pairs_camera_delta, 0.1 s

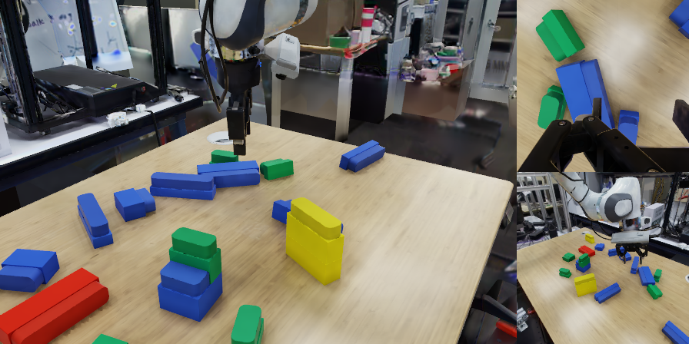R -29 -57 825, 4 83 56, -9 56 -82, 69. Camera 432, 0 -90 -44

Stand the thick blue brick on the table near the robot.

position x=-51 y=-14 z=+54 rotation rx=+2.8 ry=-13.2 rz=-5.1 grip=+1
